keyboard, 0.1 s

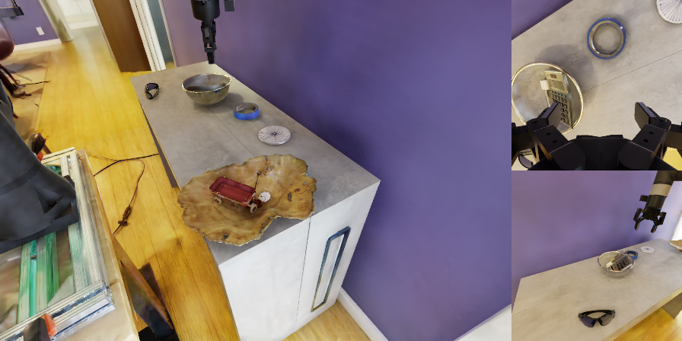R -146 224 821, -4 98 17, 6 17 -98, 85. Camera 443, -3 65 76, 100 5 0

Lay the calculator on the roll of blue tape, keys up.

> a11 f13 w14 q1
